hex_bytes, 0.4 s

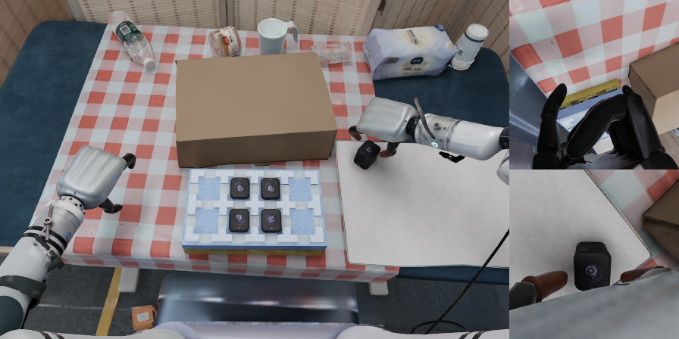R 280 654 447, -1 100 0, -73 -1 68, 53, tips -6 86 132, -13 129 157, -17 76 90, -33 82 79, -47 83 64. L -244 616 314, 45 88 16, 20 -27 94, 74, tips 30 82 134, 44 144 144, 33 86 79, 49 84 69, 60 88 52. Camera 723, 2 87 50, 100 -2 0

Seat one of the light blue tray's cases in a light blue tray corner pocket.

80A7FF88B8008008008098008008008008008008008008008008008008008008008008008008008008003F7800800800800800800800800800800800800800800800
